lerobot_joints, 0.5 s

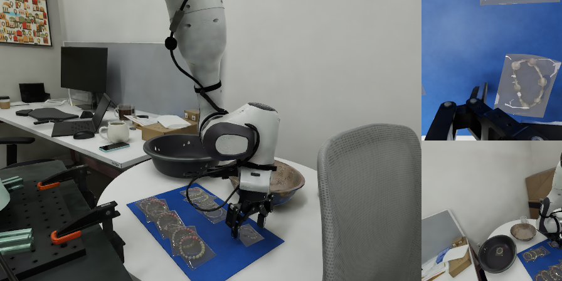R joints -9 57 -7 -110 20 165 63, 542 -171 13, 1 1 -100, 100 -8 1, 88. Camera 82 -538 447, 62 73 -30, 77 -63 5
{"j1.pos": -8.7, "j2.pos": 56.8, "j3.pos": -6.6, "j4.pos": -109.5, "j5.pos": 20.4, "j6.pos": 165.3, "j7.pos": 62.8, "grip.pos": 100}

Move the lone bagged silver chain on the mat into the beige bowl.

{"j1.pos": -8.4, "j2.pos": 56.8, "j3.pos": -6.8, "j4.pos": -109.5, "j5.pos": 20.4, "j6.pos": 165.1, "j7.pos": 63.0, "grip.pos": 55}
